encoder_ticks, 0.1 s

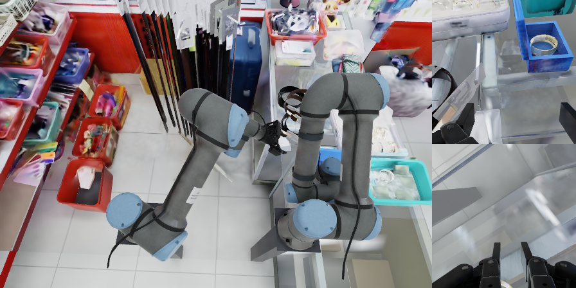R joints -89 -148 -160 37 91 -59, 216 -431 19, -1 1 -100, 86 -52 -2, 23. L joints -121 -150 -101 15 44 51, 423 -321 111, -3 -81 -58, -99 9 -6, 87. Camera -192 6 1241, 47 1 -88, 4 -100 0
1038,365,225,2469,3083,1382,23,676,343,902,2214,2548,2623,87

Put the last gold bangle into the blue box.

1009,412,220,2426,3078,1413,23,676,343,902,2214,2548,2623,87
